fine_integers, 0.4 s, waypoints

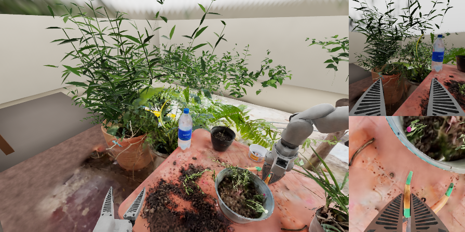R 460 -430 49, 0 -1 -100, 63 77 0, 16. L 357 209 137, 99 0 -14, 0 -100 0, 119. Base. Camera 48 24 685, 84 0 -54, 0 -100 0
46030,-43044,4938,10525,29550,-57,1610,35713,20857,13694,23721,-22,20580,11902,0,0,0

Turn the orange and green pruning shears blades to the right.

45105,-47827,4735,17143,26263,37,936,35711,20857,13699,23730,-22,20569,11902,0,0,-1
